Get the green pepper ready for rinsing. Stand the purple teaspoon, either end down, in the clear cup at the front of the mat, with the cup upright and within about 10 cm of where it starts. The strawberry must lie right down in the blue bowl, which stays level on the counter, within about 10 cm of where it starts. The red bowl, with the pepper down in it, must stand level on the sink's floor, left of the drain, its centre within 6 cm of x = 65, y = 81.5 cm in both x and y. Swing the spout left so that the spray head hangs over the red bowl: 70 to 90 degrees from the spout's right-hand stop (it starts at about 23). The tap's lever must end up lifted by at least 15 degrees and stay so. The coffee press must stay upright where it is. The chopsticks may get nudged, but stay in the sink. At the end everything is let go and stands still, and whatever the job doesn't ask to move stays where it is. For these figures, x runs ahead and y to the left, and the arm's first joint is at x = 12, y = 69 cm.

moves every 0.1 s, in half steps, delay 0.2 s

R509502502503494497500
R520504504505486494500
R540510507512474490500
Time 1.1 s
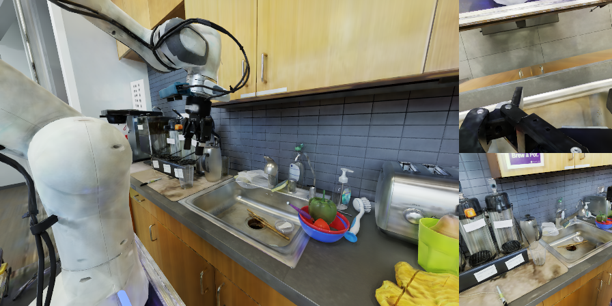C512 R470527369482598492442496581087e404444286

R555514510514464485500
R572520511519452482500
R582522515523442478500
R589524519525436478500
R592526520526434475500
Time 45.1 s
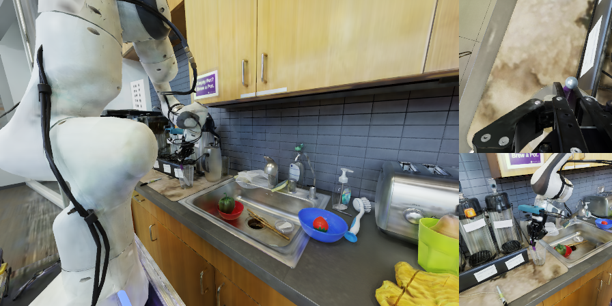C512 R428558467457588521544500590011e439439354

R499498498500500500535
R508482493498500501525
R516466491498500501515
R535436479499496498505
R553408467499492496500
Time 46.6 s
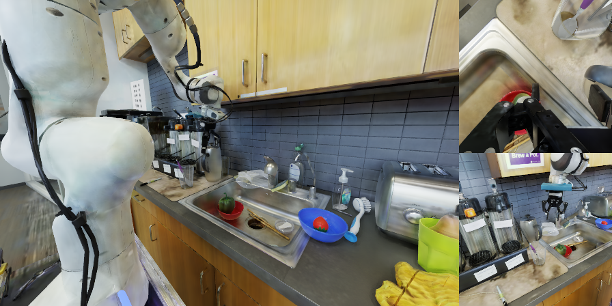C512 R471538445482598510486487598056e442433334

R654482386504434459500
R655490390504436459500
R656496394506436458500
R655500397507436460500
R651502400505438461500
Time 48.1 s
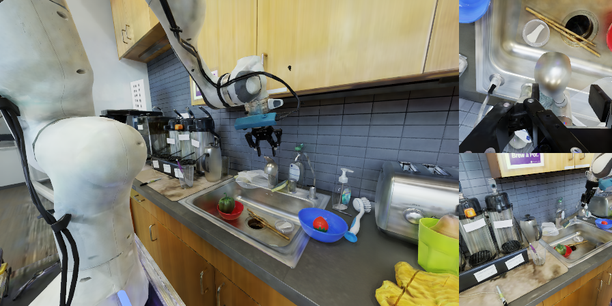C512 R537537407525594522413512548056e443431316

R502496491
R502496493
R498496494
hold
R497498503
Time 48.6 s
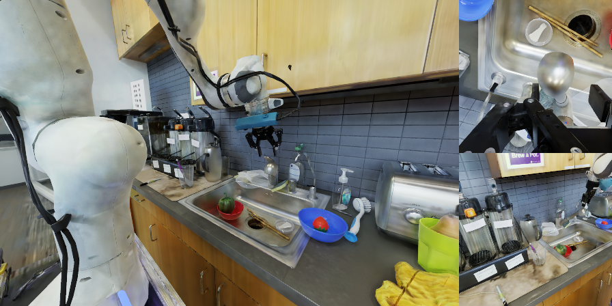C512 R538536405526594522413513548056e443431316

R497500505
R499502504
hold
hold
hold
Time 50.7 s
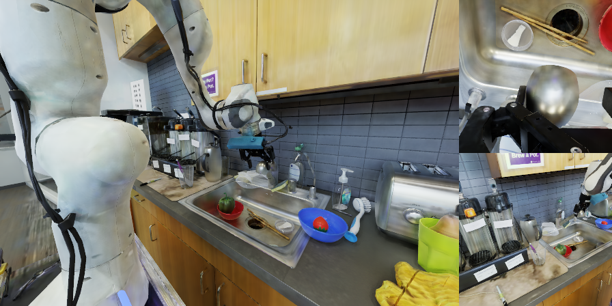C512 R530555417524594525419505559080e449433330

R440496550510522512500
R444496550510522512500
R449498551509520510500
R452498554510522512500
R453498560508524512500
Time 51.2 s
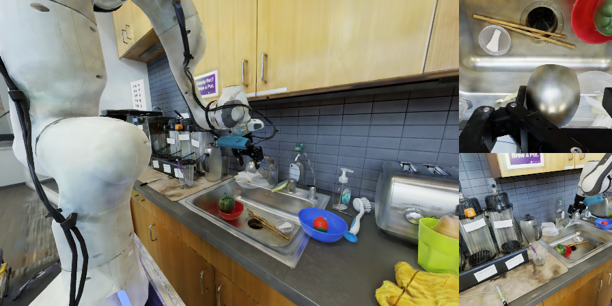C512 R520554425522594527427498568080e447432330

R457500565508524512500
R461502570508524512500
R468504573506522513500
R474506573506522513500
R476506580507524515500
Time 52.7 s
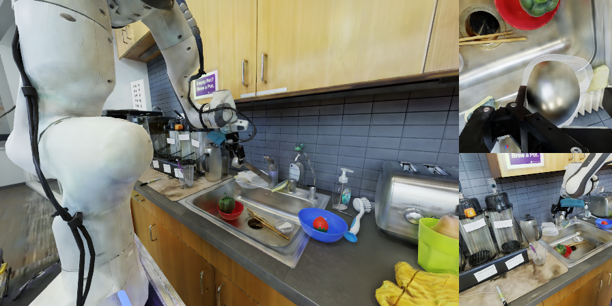C512 R508552448519593531451481585080e447434339

R510420449503484491500
R525446438506476486500
R534468433505470482500
R533482444505472482500
R526490455506476486500
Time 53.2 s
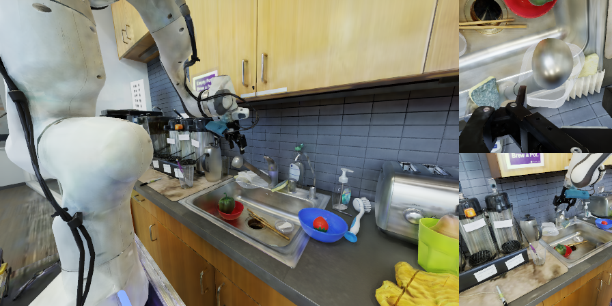C512 R511539443521591537441482579080e444432329

R512494471503484491500
R503496482503492495500
R497498490
R498498494
R498498494
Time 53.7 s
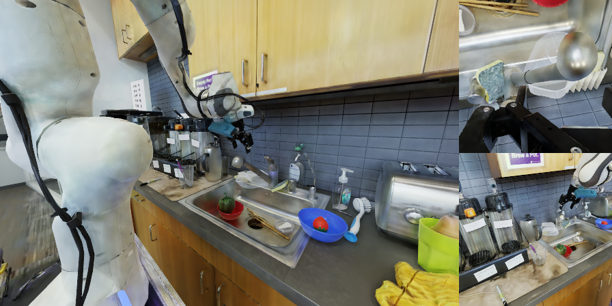C512 R514538438524588541433485573080e444431324

R498498494
R498498494
R499498496
hold
hold
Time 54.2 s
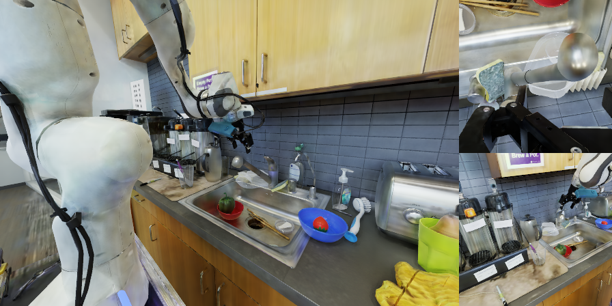C512 R514537437524588541433485572080e443431324

hold
hold
hold
R516512497499498498460
R530522495498496494460
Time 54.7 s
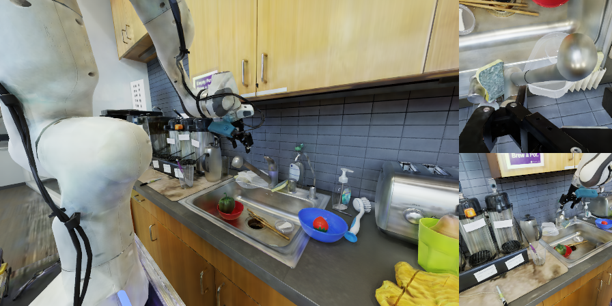C512 R514537437524588541433484572080e443431324

R558542491497494489460
R583562491497492482460
R602580492495490476460
R613590493494490473460
R611578506496490472464
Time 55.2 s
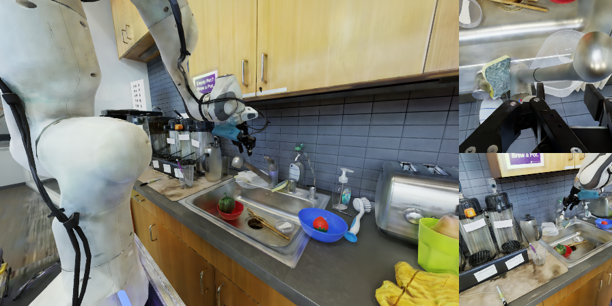C512 R522542434528586542429489569036e446432328

R604560520500492473474
R591524545507494475485
R578500564514496477495
R562484565512498484500
R551476558510498491500
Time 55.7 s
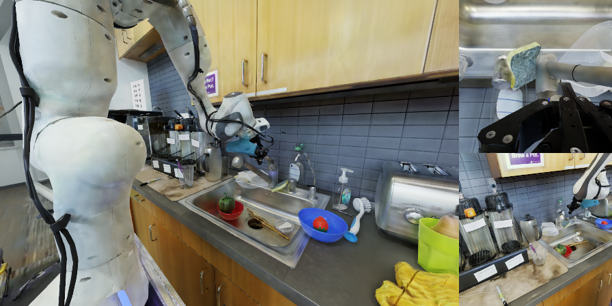C512 R538551434539580545425500566000e452436340

R545474551505500494500
R538472549
R535476548
R535474552
R538472555
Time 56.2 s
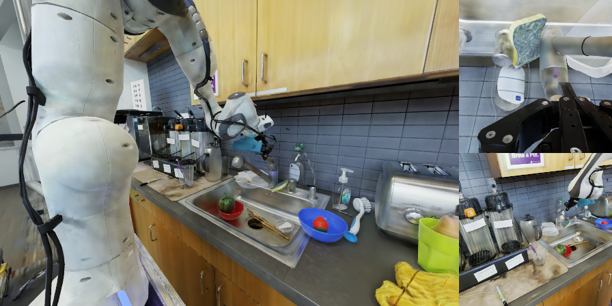C512 R544547439542577548425501566000e455437344

R538474557
R532482549
R525490542
R519496534
R516498531
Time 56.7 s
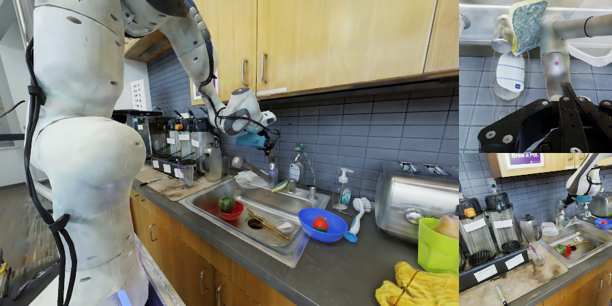C512 R547543444542577548424500566000e454438345

R513498529
R513498529
R512498526
R508500519
R505500511
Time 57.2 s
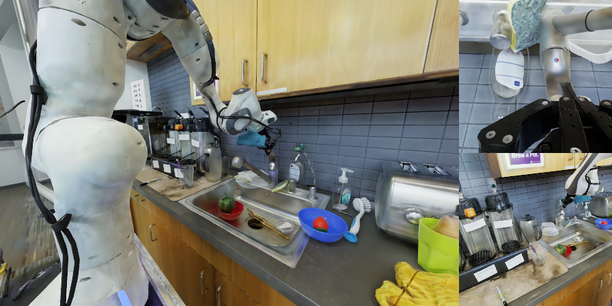C512 R548542446542577548425501566000e455439347

hold
hold
R499498496
R498498494
R498498494
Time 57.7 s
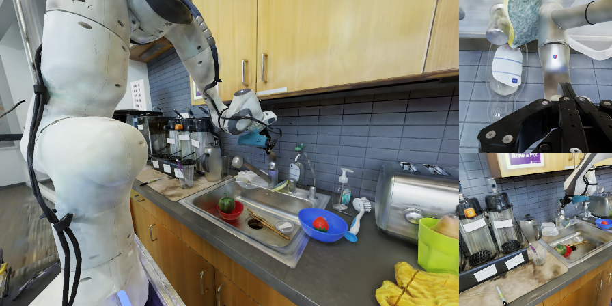C512 R550542448543577548425501566000e455439349

R498498494
R498498494
R498498494
R496498495
R496500495
R496500495
R485504484500498500540
R474510470500498500540
R449508449497498503540
R428502430495500506540
R416484429492498507540
R412478431490500509540
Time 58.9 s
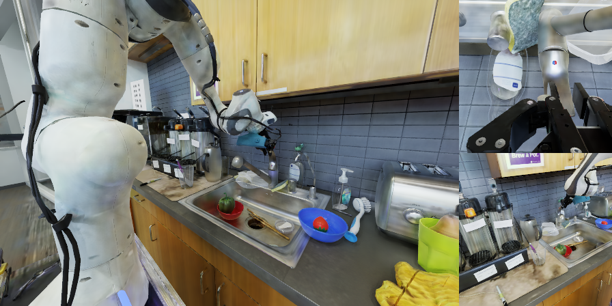C512 R547543444542578547425501566032e454438344

R390468421486500517540
R376460408484502522536
R365450401482502524526
R372446409484500524516
R382448421487500521507
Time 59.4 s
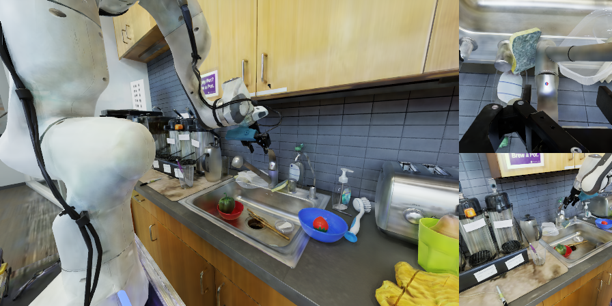C512 R531538431536585537425503566080e448433327

R404462439490498516500
R425476452491498511500
R451492469494498506500
R471502482
R483508491
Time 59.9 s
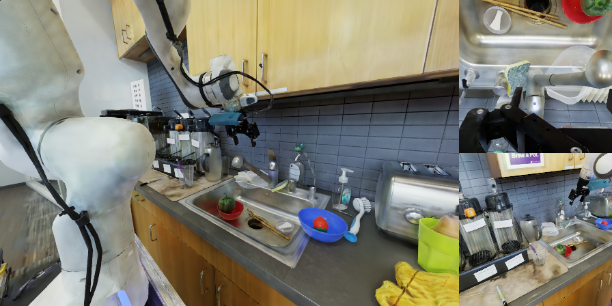C512 R516529421527591532425499566087e443432307

R488510493
R490508495
R491508497
R493506496
R495504497
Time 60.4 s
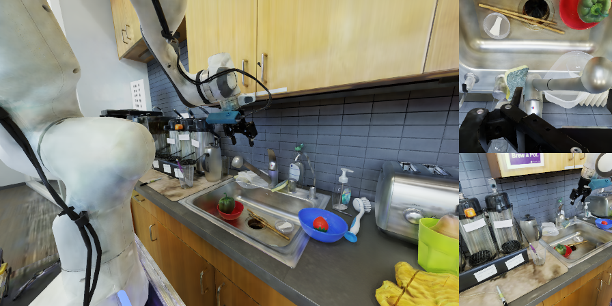C512 R514530420526591531424500565087e442432305

hold
hold
hold
hold
hold
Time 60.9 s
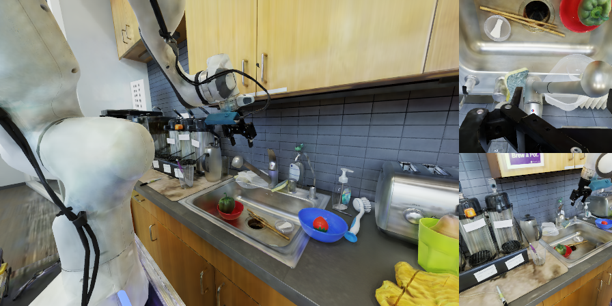C512 R514530419527592530424500565087e441432305

hold
hold
hold
hold
hold
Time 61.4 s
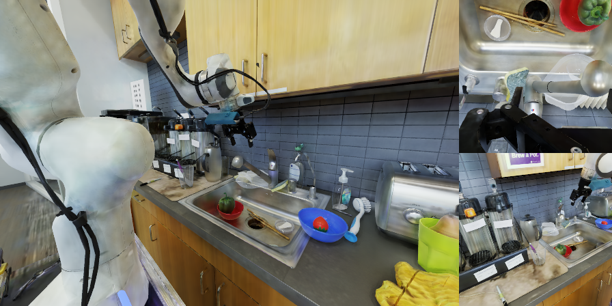C512 R514530420527591530424500565087e441432305

hold
hold
hold
hold
hold
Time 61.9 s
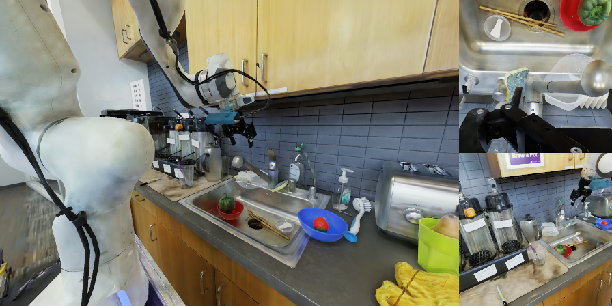C512 R514530420527591530424500565087e441432305

done
